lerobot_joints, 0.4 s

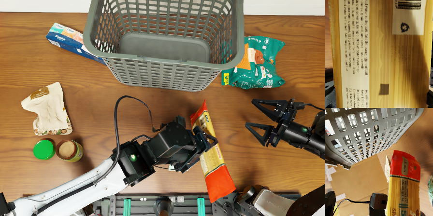R joints -40 82 49 -74 -72 -2, 245 -248 193, 54 78 -30, -37 -11 -92, 98. L joints -60 77 42 1 20 -99, 154 -112 170, 13 -84 -53, 42 -44 79, 79. Camera 61 29 788, 33 -4 -94, -2 -100 3
{"right_j1.pos": -40.4, "right_j2.pos": 82.1, "right_j3.pos": 49.4, "right_j4.pos": -73.7, "right_j5.pos": -71.7, "right_j6.pos": -2.5, "right_grip.pos": 91, "left_j1.pos": -60.2, "left_j2.pos": 77.1, "left_j3.pos": 42.1, "left_j4.pos": 0.5, "left_j5.pos": 19.9, "left_j6.pos": -98.9, "left_grip.pos": 73}

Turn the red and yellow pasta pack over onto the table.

{"right_j1.pos": -45.9, "right_j2.pos": 92.5, "right_j3.pos": 53.0, "right_j4.pos": -67.1, "right_j5.pos": -70.3, "right_j6.pos": -3.1, "right_grip.pos": 90, "left_j1.pos": -60.2, "left_j2.pos": 87.1, "left_j3.pos": 54.0, "left_j4.pos": -12.4, "left_j5.pos": 21.7, "left_j6.pos": -92.5, "left_grip.pos": 36}
